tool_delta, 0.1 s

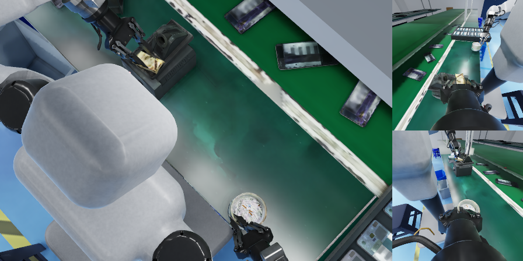R 84 1213 121, -40 67 63, 85 1 53, 7. L -111 1146 481, 60 71 -38, -53 0 -85, 28. Camera 1284, 0 97 26, 100 0 0

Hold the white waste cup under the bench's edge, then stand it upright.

R502513503501500499493 L493497499500500500497
